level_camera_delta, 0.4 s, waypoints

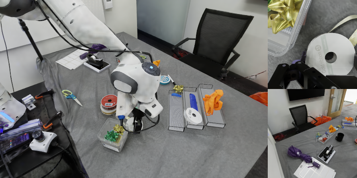R -22 614 408, -20 98 0, 0 0 100, 82. Camera 624, -3 67 74, 100 4 0

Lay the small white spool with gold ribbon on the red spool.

R497480503500498500460
